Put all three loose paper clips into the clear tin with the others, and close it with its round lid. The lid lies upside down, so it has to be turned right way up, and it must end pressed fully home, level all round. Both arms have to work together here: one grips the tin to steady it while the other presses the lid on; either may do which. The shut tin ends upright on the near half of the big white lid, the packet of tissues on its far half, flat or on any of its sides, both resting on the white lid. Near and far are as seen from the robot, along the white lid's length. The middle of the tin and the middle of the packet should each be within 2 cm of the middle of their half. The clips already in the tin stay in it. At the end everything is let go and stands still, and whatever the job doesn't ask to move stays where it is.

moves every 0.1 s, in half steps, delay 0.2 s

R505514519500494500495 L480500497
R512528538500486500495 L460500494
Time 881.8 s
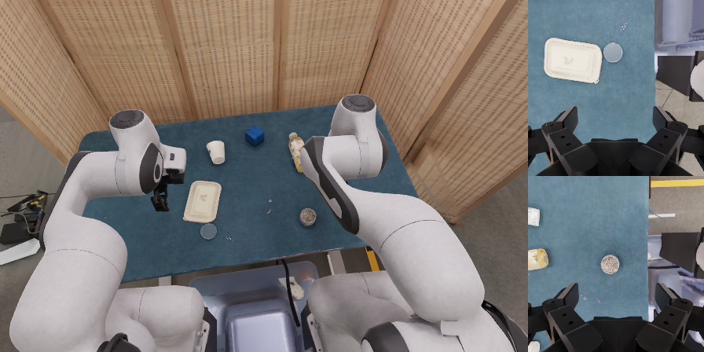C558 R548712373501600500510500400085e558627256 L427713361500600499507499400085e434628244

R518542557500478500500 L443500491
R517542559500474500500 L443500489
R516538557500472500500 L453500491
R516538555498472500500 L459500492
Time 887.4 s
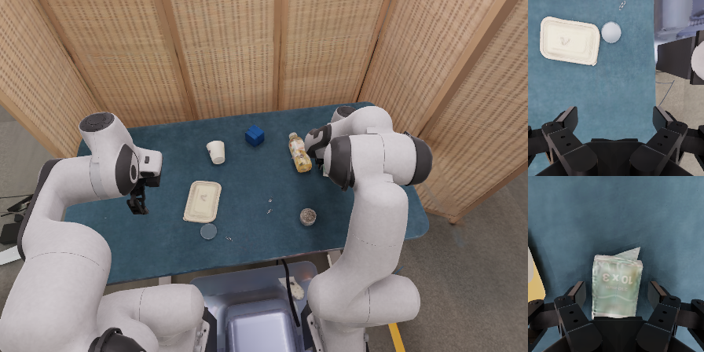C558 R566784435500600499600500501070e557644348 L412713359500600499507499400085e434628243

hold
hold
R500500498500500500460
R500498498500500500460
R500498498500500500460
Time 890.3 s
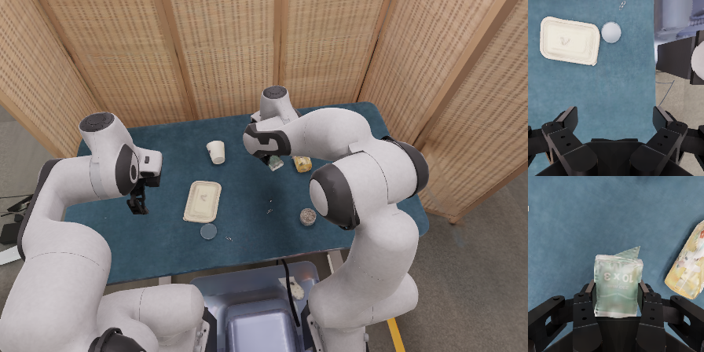C558 R503749420500600500576500565042e544629325 L412713359500600499507499400085e434628243

R433504488500482500490
R435506488500482500490
R435508488500482500490
R435510488498482500490
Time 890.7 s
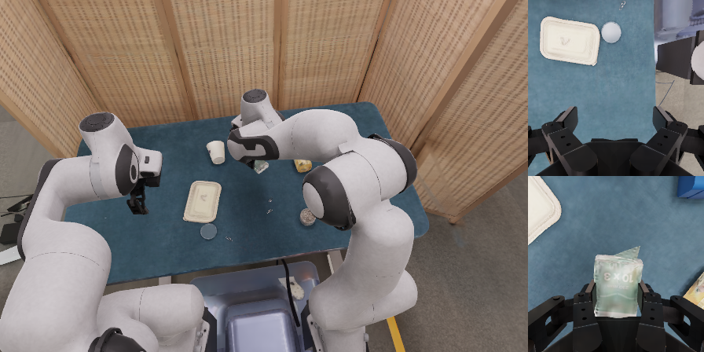C558 R489750417500600500566500575042e541630327 L412713359500600499507499400085e434628243

R433512488498482500490
R435516490500482500490
R435516490500482500490
R435518488500482500490
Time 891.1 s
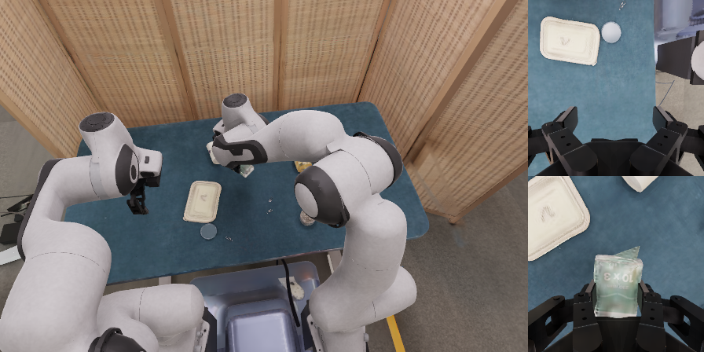C558 R475752414500600500555500583042e537633330 L412713359500600499507499400085e434628243

R435520488500482500490
R437524488500482500490
R437528490500482500490
R438532493500482500490
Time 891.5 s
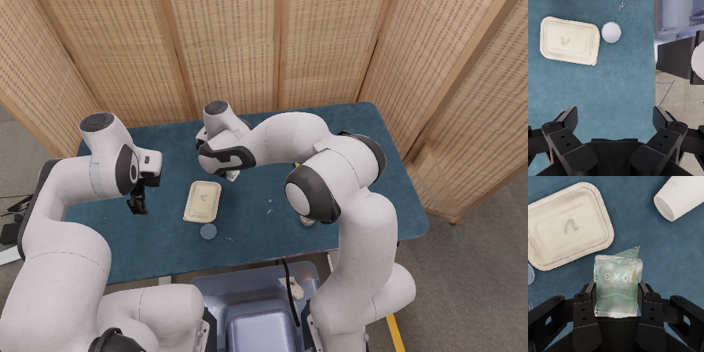C558 R461756411500600500543500590042e532637334 L412713359500600499507499400085e434628243

R441534491500482500490
R443538491500482500490
R447542492500480500490
R451550492500480500490
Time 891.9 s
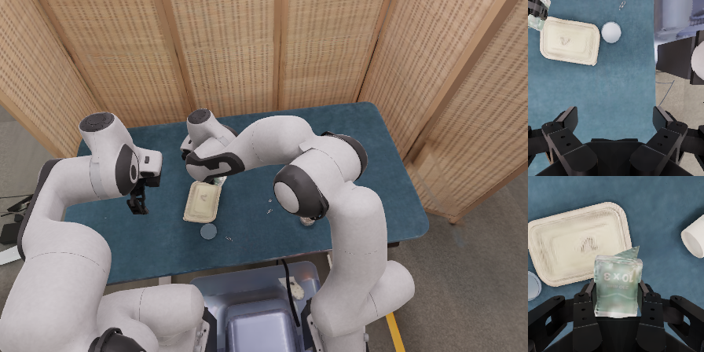C558 R449762408500600500530500596042e526643338 L412713359500600499507499400085e434628243

R458550496500484500490
R476532498500490500490
R486528502500492500490
R490528500502492500490
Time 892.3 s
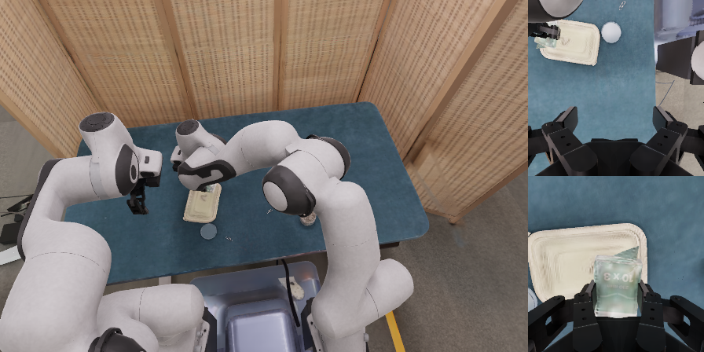C558 R440772406501600499517500599042e521650343 L412713359500600499507499400085e434628243

R486534498502492502490
R488530498500492500490
R493516503
R493512503
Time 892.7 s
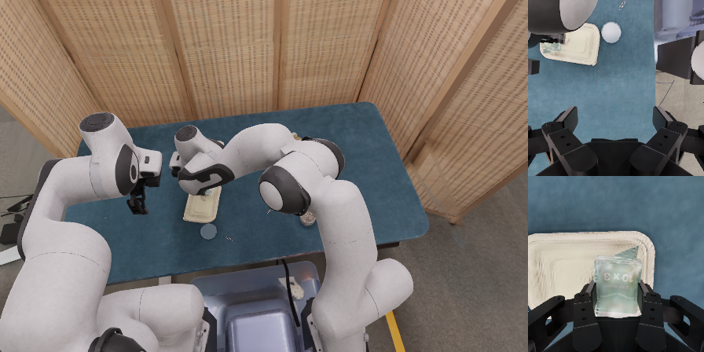C558 R437778405500600500511500599042e519654345 L412713359500600499507499400085e434628243

R496514499500498500490
R498518500
R497518504
R497514504
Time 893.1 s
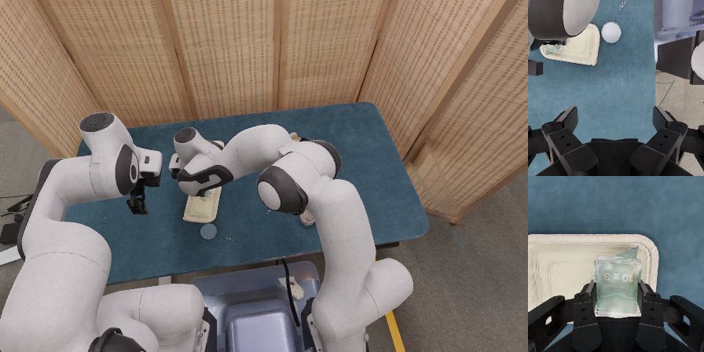C558 R437780405500600499509501600042e518656346 L412713359500600499507499400085e434628243

R498510502
R498506500
R498506500
R498504502
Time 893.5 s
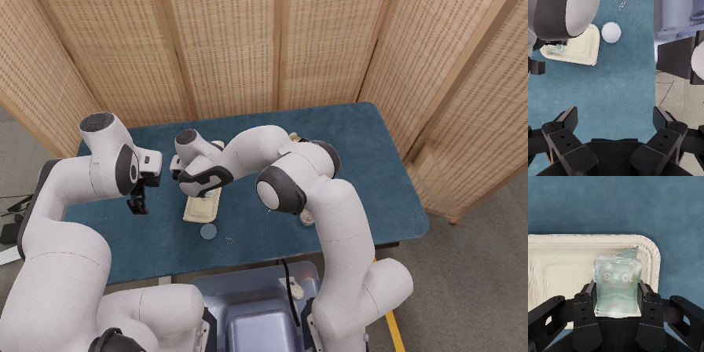C558 R437783406500600499509501600041e517657346 L412713359500600499507499400085e434628243

hold
hold
hold
hold
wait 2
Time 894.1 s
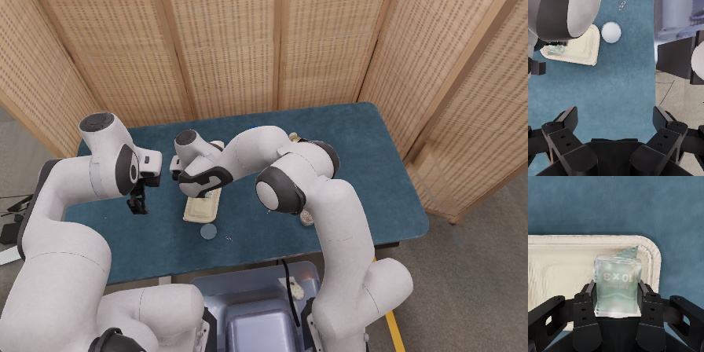C558 R436783406500600499509501600041e517658346 L412713359500600499507499400085e434628243

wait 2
R500500500500500500521
R500500500500500500521
R500494500500500500521
R500488500500500500514
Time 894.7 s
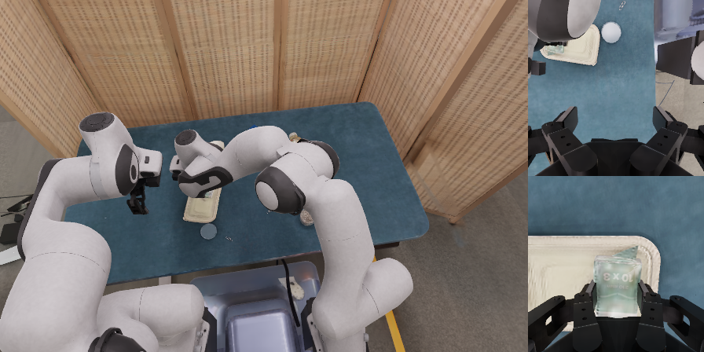C558 R436783406500600500509500600045e517658346 L412713359500600499507499400085e434628243

R500470498500500500505
R503454496
R511452479500502500500
R519458467498506500500
